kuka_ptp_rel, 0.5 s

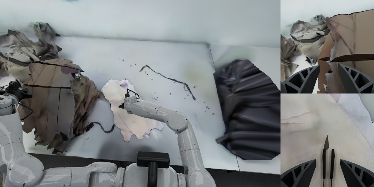R joints 4 -100 -24 -58 148 25 -47, 541 171 44, 49 18 -85, 34 -94 0, 39. L joints -109 -38 127 -69 -95 20 -29, 402 732 391, 80 34 -50, 16 -92 -35, 39. Camera -95 43 1141, 57 3 -82, 8 -100 1

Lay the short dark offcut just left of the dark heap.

R: PTP_REL {A1 0.98, A2 0.06, A3 0.68, A4 -0.90, A5 0.61, A6 0.41, A7 -0.62}
R: GRIP(40.4)
L: GRIP(39.8)
